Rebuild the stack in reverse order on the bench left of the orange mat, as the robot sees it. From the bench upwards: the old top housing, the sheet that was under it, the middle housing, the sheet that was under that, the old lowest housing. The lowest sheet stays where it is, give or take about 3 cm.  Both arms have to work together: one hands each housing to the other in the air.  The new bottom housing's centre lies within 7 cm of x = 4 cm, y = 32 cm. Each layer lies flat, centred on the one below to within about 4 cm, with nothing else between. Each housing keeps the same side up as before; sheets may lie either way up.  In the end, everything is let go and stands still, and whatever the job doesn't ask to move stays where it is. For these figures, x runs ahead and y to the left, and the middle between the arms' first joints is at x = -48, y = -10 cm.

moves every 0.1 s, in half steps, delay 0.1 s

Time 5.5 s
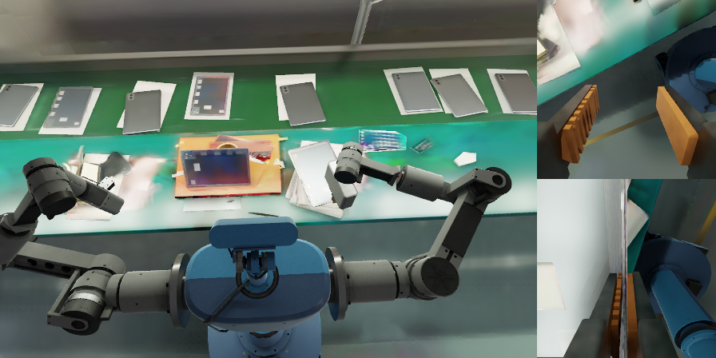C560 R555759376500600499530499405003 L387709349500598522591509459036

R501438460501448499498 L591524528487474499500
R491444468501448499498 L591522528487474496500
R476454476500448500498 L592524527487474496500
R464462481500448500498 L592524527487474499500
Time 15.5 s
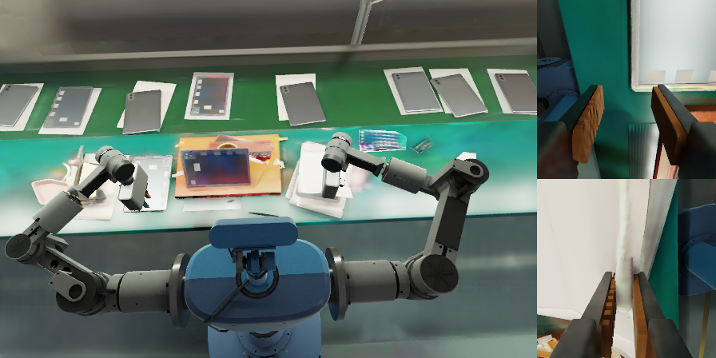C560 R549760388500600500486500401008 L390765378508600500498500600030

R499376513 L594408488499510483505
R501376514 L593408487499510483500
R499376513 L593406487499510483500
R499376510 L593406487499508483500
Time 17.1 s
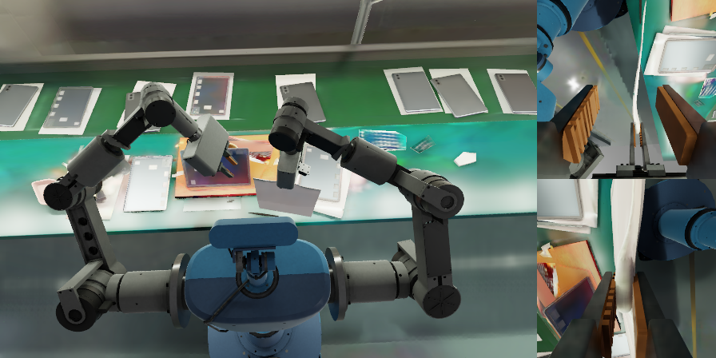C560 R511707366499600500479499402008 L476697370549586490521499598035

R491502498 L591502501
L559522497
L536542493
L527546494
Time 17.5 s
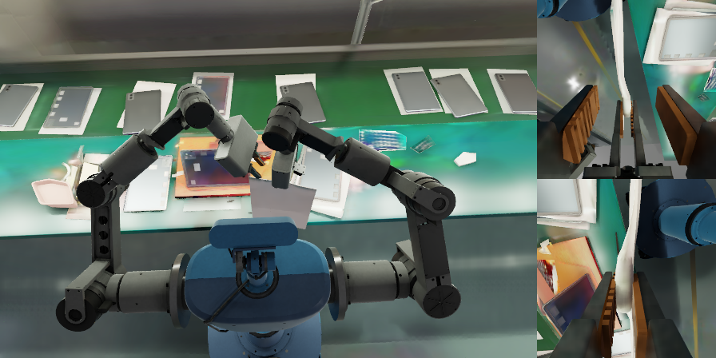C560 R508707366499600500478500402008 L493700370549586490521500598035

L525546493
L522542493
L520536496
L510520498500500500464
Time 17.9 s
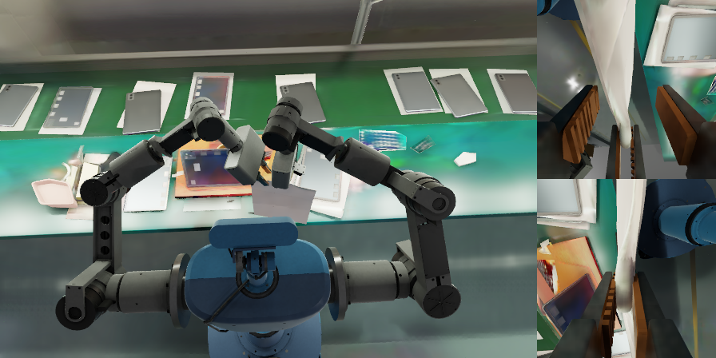C560 R508707366499600500478500402008 L498709369549586490521500598035

L503506500500500500464
L500500500500500500489
L500500500500500500492
L500500500500500500492
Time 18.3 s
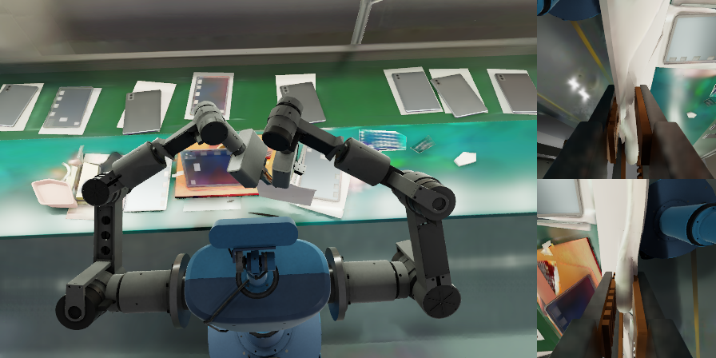C560 R509707367500600500478500402008 L499711368549586489522500598008

L500500500500500500492
hold
hold
hold
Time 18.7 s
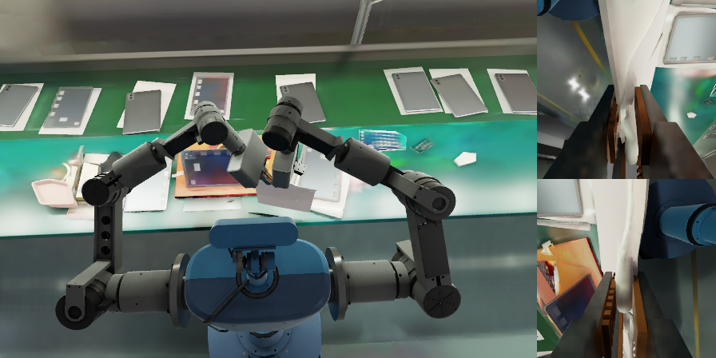C560 R509707367500600500478500402008 L499711368549586489522500598008

hold
R500500500500502500515
R500500500500502500515
R500500500500500500505
hold
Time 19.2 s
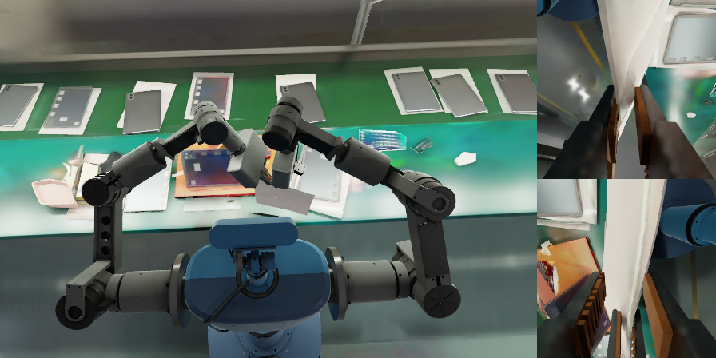C560 R509707366500600500478500402023 L499711368549586489522500598008

hold
hold
hold
hold
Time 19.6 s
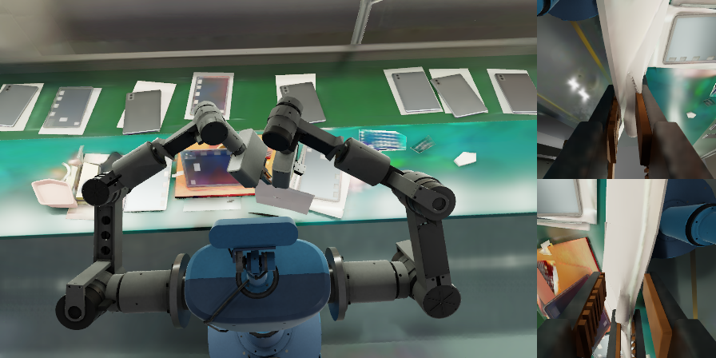C560 R509707366500600500478500402022 L499711368549586489522500598008

R524496500
R547492502
R570502515 L473498497500496500492
R587516523 L446496497500494500492
R585544540 L411490497500490500492
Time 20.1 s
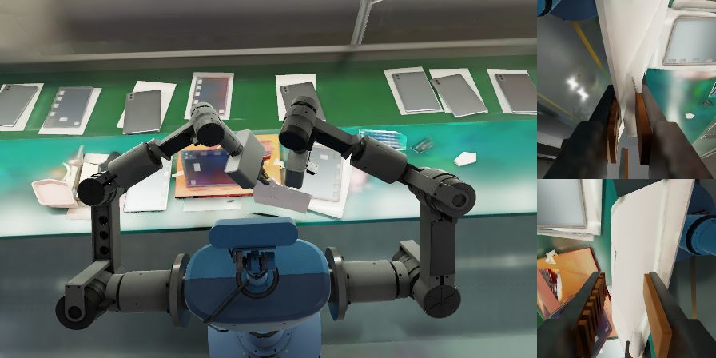C560 R520707367500600500479500402022 L495711368549586490520500598008

R576568550500500500500 L388488493500488500492
R573576553500498500494 L375486492501486499492
R571578553500498500495 L369484492501484499492
R571578553 L368484494501484499492
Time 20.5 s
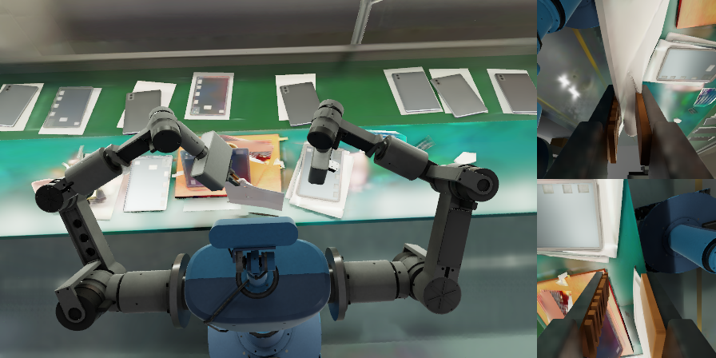C560 R536721378500600500480500402018 L472708366550586495511500599008

R572578552 L369486492500486500492
R567572548499500501500 L368488494501488499492
R560566544 L367490495503488500492
R545550533499500499500 L367492498506490500492
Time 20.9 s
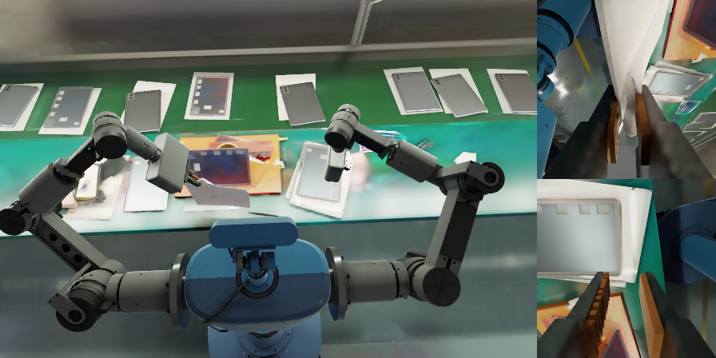C560 R550736388500600500481500402018 L444706364550586500501499600008

R534536522 L370492501506492500492
R517518510 L368494502506494500492
R506504503 L369496505508496500492
L372498508510496498492
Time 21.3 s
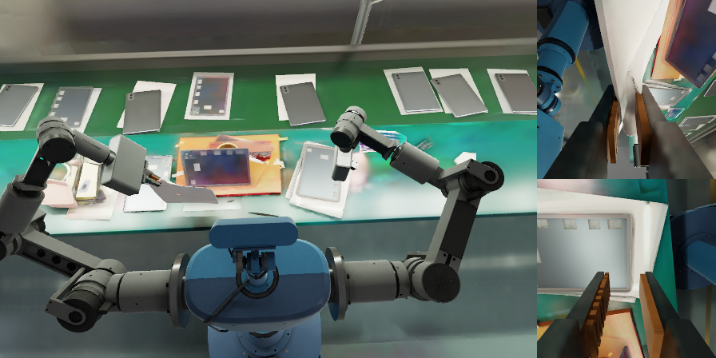C560 R556743392501600500481500402018 L416705364550586506497494600008

L369498508511496499492
L369500513513498501492
L371502518513498501492
L377508540516498501492
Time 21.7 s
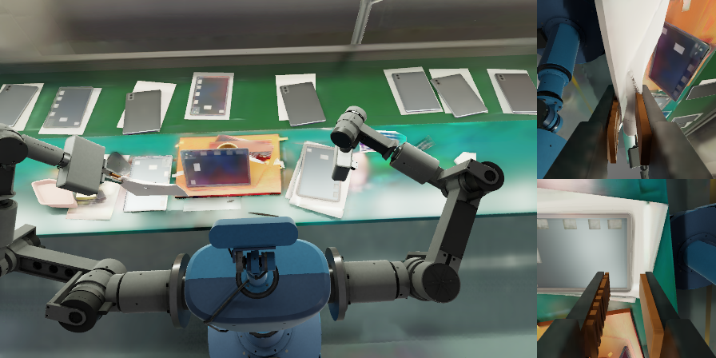C560 R556743392501600500481500402018 L388705367549586515496485599008

L387512562520498499492
L414518589524498500492
L437522608527498500492
L463526621527498500492
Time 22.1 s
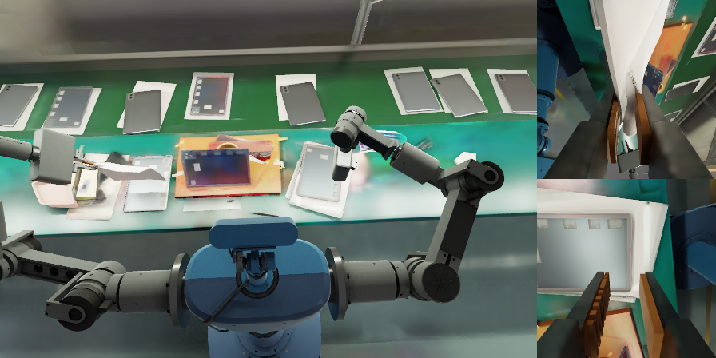C560 R556743392501600500481500402018 L366708382549582530496468595008

L482528627526498502492
L494528629526500502492
L494530629526500502492
L495528622526500502492
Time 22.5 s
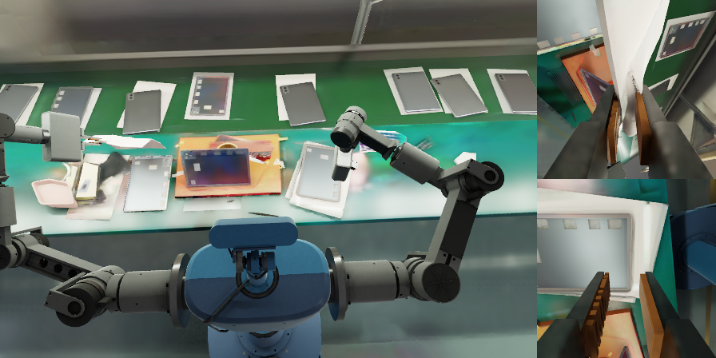C560 R556743392501600500481500402018 L362713409548575546496450586008

L498524609523500502492
L498520585517500499492
L499514561511500499492
L500508530506500500492
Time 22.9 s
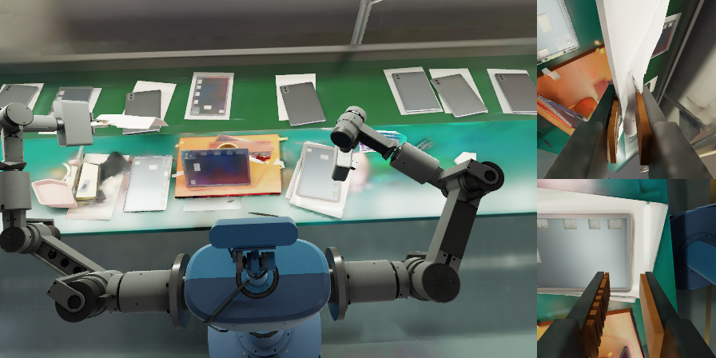C560 R556743392501600500481500402018 L360718430547567557496437578008

L503502508
hold
hold
hold
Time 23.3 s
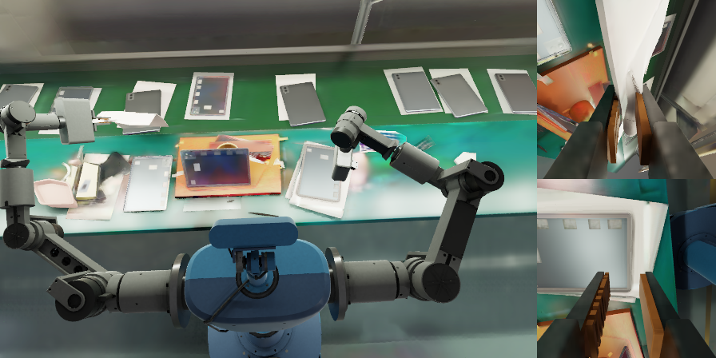C560 R556743392501600500481500402018 L361718433547566558496436577008

hold
hold
R494514500 L501522487
R490528499 L502542474
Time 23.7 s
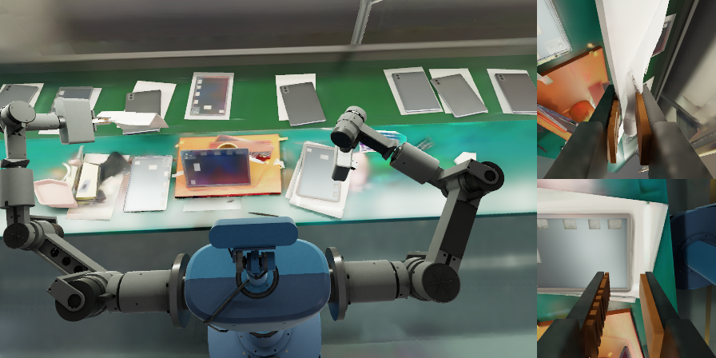C560 R556743392501600500481500402018 L361719432547566558496436576008

R486544498 L498564455
R484554499 L499576442
R480566498 L498580431
R477574498 L501580425
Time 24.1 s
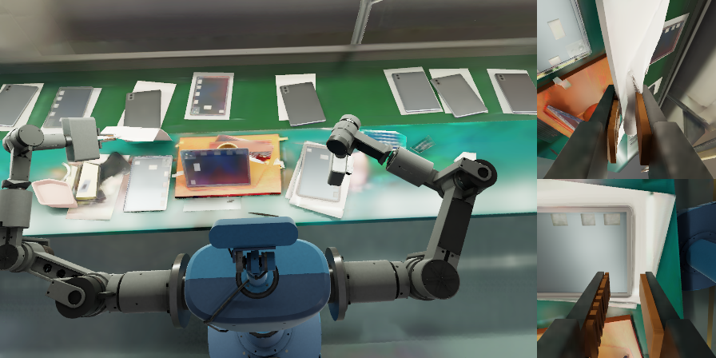C560 R553753392500600500481500402018 L362732422548566558497435576008

R477574498 L499578424
R476576497 L500578422
R479566497 L499578424
R481556497 L499578424
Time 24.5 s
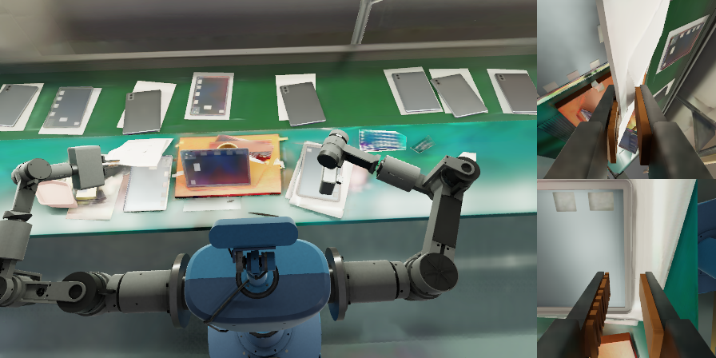C560 R548768392501600500481500402018 L362749406547566558497435576008

R487542499 L501580425
R490530499 L501580425
R496516499 L501578428
R499504499 L500574432
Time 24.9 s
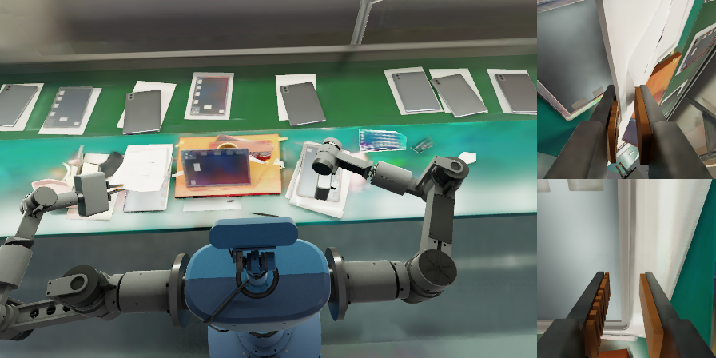C560 R546776392501600499481500402018 L363766391547566558497435576008

L500558449
L501542463
L500522479
L498506493
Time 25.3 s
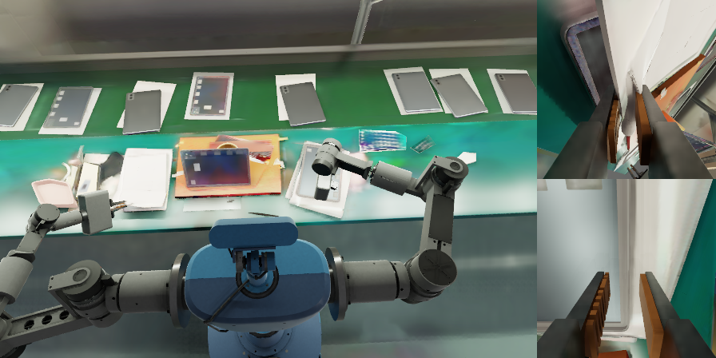C560 R546776392501600499481500402018 L363777381547566558497436576008

hold
hold
hold
R500512500 L501506496
R499526499 L501510493
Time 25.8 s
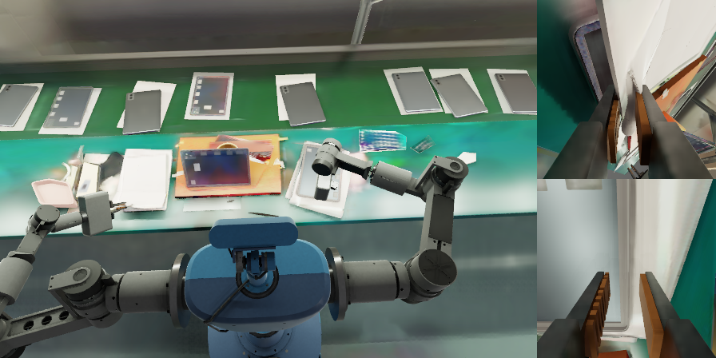C560 R546777392501600499481500402018 L363777380547566558496436576008

R500536497 L501512490
R500540497 L499514489
R500534497 L499512489
R500526497 L500510492
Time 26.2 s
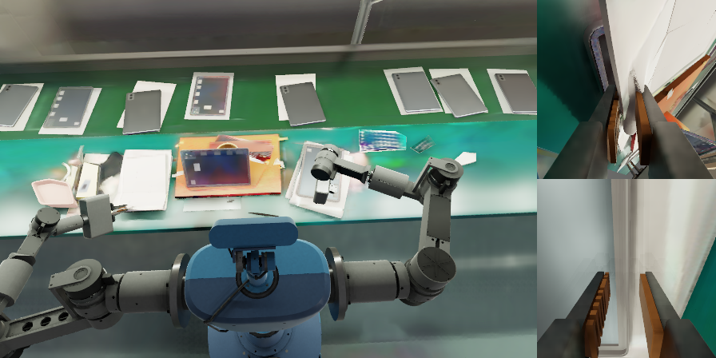C560 R546784392501600500481500402018 L363779379547566559497435576008

R500512500500500500482 L501506496500498500518
R500502500500500500482 L501502499500498500518
L499500499500500500507
hold
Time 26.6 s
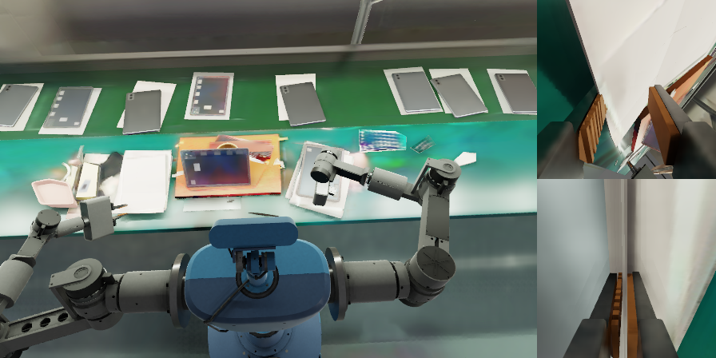C560 R546786391501600499481500402003 L363781378547566559496435576025

hold
hold
hold
hold
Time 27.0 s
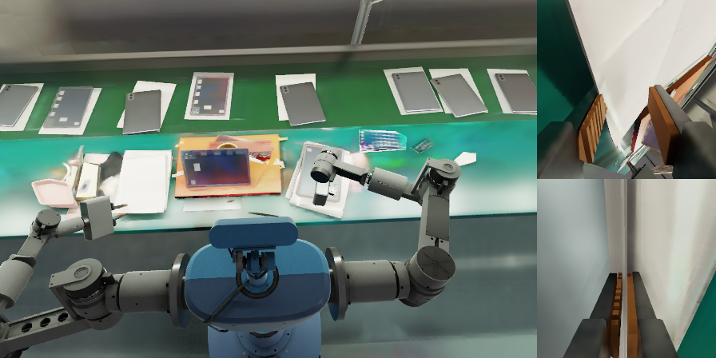C560 R546786391501600499481500402003 L363781378547566559496435576025

hold
hold
hold
R500476500 L497490476492500500500
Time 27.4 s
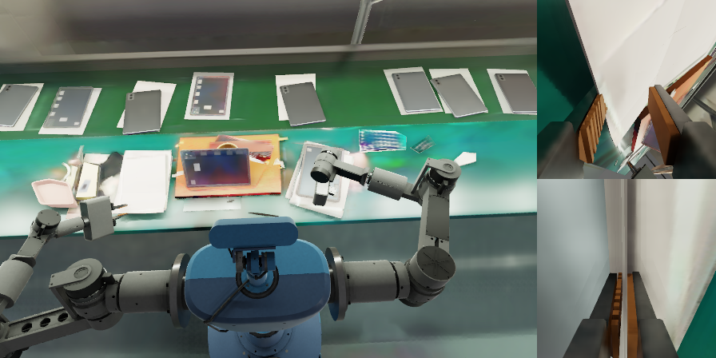C560 R546786391501600499481500402003 L363781378547566559496435576025

R500450500 L495478452486500501500
R506424478500486500498 L509452454481510515500
R514404458501472501498 L528430463474518528500
R524408444501460501498 L537422480476524538500
